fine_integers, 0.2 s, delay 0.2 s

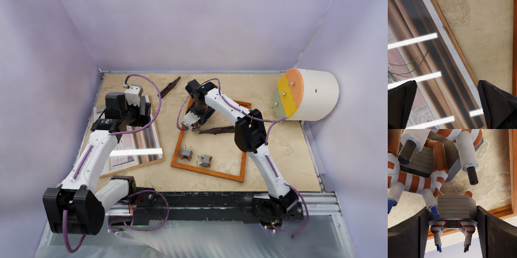R 442 24 34, 16 6 -99, 53 84 14, 55. L 302 299 167, 75 -9 -65, -12 -99 0, 78. Camera -118 30 856, 48 4 -88, 9 -100 0
44217,2439,3393,8488,28822,1582,5494,30227,29919,16694,28078,-1624,12878,7785

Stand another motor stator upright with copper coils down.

43856,1528,3058,8178,28932,940,1436,30229,29918,16696,28077,-1625,12879,7816
